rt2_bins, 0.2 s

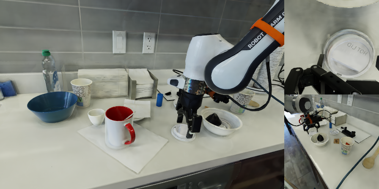R 479 46 17, 0 0 -100, -87 49 0, 84. Camera 217 506 395, 67 -60 -44, -64 -77 8

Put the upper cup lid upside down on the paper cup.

0 128 128 128 128 128 128 36
